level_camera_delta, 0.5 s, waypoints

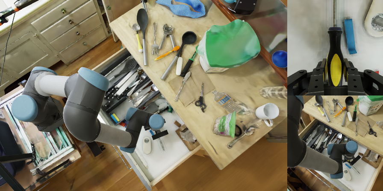R 64 1346 93, 0 100 1, -93 0 -37, 25. Camera 1410, 0 98 21, 100 0 0

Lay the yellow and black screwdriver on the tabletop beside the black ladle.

R500497500500500500475
